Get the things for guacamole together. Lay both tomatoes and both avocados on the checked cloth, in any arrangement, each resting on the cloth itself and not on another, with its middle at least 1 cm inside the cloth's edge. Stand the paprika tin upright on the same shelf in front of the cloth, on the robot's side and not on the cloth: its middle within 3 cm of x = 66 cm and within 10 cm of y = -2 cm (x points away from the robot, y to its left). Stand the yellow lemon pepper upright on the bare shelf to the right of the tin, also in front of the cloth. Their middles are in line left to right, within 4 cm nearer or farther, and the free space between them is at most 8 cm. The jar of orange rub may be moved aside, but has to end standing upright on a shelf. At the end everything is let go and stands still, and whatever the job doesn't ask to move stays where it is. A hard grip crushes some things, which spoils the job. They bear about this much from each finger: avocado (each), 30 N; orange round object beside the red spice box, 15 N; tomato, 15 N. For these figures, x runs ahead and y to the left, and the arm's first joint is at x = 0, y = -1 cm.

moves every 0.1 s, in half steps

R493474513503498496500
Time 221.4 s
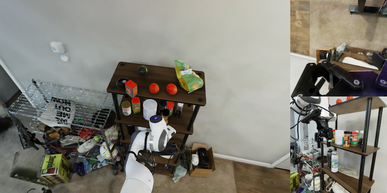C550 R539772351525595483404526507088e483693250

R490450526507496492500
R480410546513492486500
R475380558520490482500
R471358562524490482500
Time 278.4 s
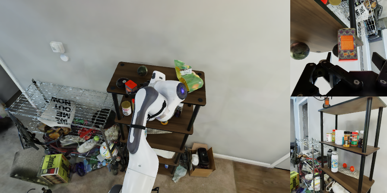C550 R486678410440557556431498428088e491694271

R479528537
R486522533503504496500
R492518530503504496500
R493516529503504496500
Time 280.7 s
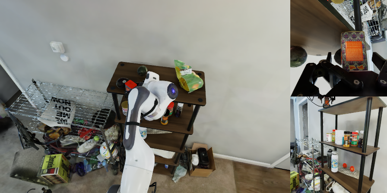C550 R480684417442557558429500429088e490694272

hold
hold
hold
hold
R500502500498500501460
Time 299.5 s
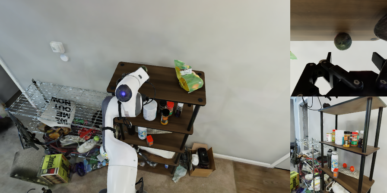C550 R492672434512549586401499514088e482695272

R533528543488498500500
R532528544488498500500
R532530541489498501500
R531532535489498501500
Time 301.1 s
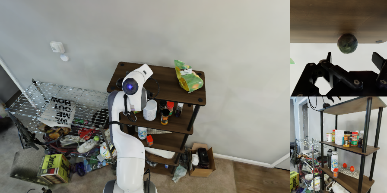C550 R496675441510553584401499513088e488697281

R502502495
R502502495
R500502496
R500502496
R502502495
R500502496
R501504497
R501504497
R503504498
R502504499
hold
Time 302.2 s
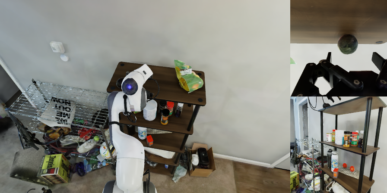C550 R497675440511553584401500513088e487697280

hold
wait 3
R502512524
R505524545
R507538570
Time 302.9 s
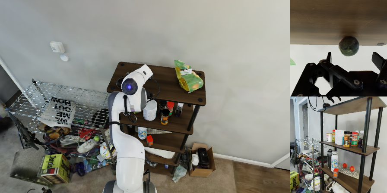C550 R498678441513554583401501514088e488697281

R504542585
R501534591505498504500
R499522583507496505500
R498510574507496505500
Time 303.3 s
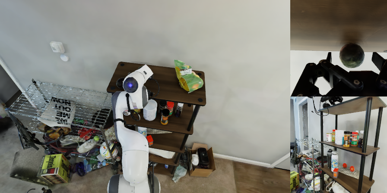C550 R499686450514555582401502515088e491700288

R497502564507496505500
R497498557507498505500
R496498550507498505500
R498498545506498503500
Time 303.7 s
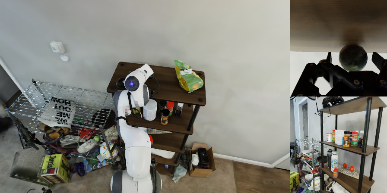C550 R499687454513555583401502514088e493702293

R498500542506498503500
R498500542505498504500
R498500542505498504500
R498500538505498504500
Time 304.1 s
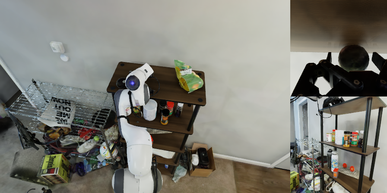C550 R499688457512554583401502513088e494704295

R499498531
R499496526
R499494523
R498494522
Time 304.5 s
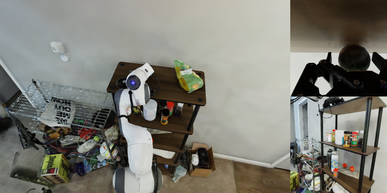C550 R499688458512554583401501513088e495704297

R498496522
R499498519
R499498514
R499498507
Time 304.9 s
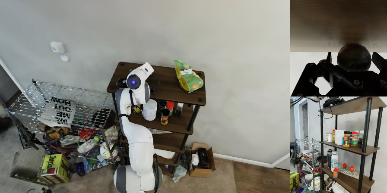C550 R499689461511553584401500513088e495706299

R501496502
R501496497
R500498496
R500500496
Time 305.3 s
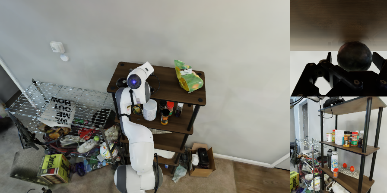C550 R499688461510553584401499513088e496707300

R500504496
R500504496
R500504496
R500504496
R500504496
R500502496
R500502496
R500502496
R500500496
R500500496
R500500496
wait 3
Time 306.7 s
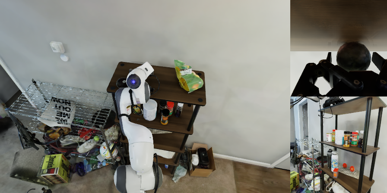C550 R499688461511553584401500513088e495706300

hold
R503502498
R504502500
hold
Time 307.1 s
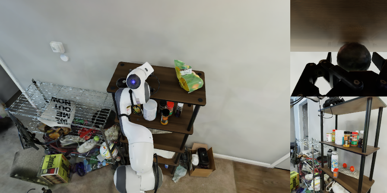C550 R499688461511553584401500513088e495706299

hold
hold
hold
hold
R498498501502500499475
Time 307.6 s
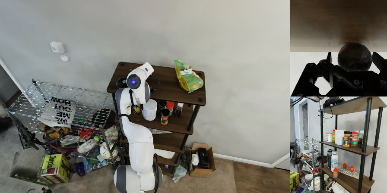C550 R499688461511553584401500513087e495706299

R498498501502500499475
R498498501502500499478
R499498503502500499489
hold
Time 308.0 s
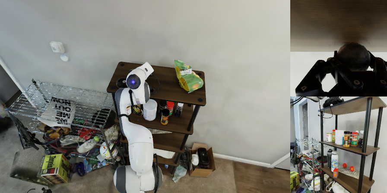C550 R499688460511553584401500513063e495706299

hold
hold
hold
hold
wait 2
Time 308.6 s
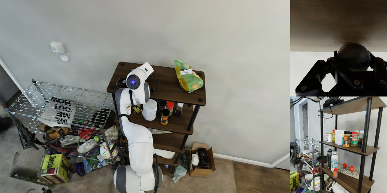C550 R499688461512553584401500513063e495706299

R500488500
R499476498
R497460483
R495444471
R492438457
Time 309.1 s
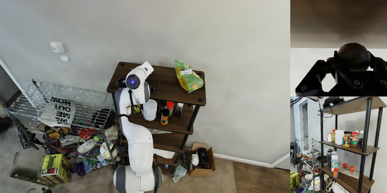C550 R499684459512551585401501514063e495705298

R491438448
R493456456495500503500
R493474467493498504500
R494490481493496504500
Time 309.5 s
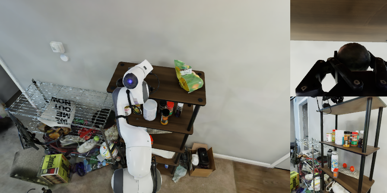C550 R499678455514551585401502515063e494704295

R494498490494496506500
R495498491496496505500
R495498491496496505500
R493496492495496503500
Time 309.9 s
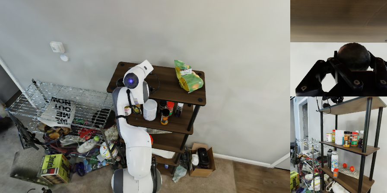C550 R499678454513552584401500515063e494703295

R494494494
R496492497
R498494501
R500500504
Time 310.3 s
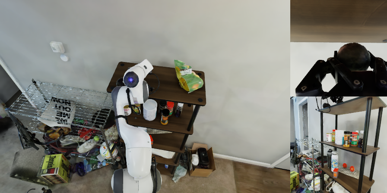C550 R498677453512553584401500514063e494703295

R501502506
R501504506
R501502506
R500500504
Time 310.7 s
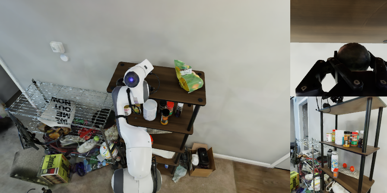C550 R498678453511554584401500514063e494704295

hold
hold
hold
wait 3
R493498472
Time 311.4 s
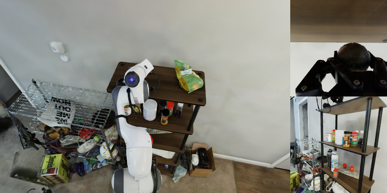C550 R498677453511553584401499513063e494703295

R486496443497502499500
R482494416495502498500
R484494394494506497500
R486500382491508496500
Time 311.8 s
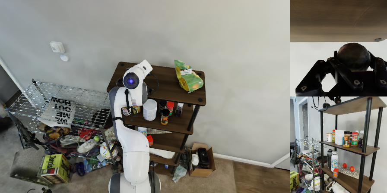C550 R494674445507554584401497510063e491700288

R495510402493510495500
R500518402490510494500
R504522397488512495500
R506522389489512497500
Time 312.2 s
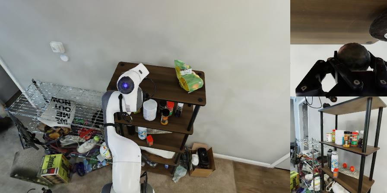C550 R489672434507557582401498510063e484696277

R511518405491512496500
R509516398491512496500
R509516394491512496500
R508514388492512498500
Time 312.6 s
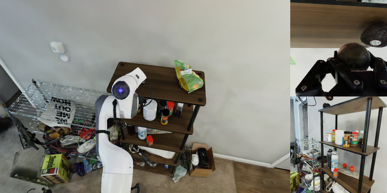C550 R487671422508560580401499511063e478694267

R511514405492510498500
R509516401493510499500
R507520398493510499500
R504520390493510499500
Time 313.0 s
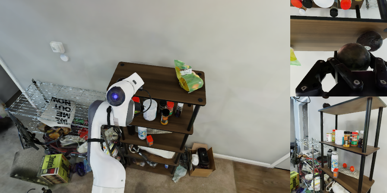C550 R485671410510563577401500512063e472694258

R508520408493510499500
R514538410494510501500e461514414
R517558412494512501500e462518409
R522576409494512501500
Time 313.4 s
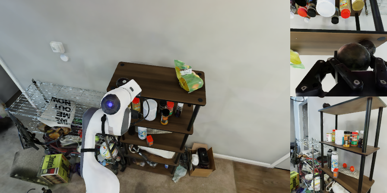C550 R483674399511565575401501514063e467695248

R523566427497510502500
R528576440498512501500
R535586455501512502500
R539600464501512502500
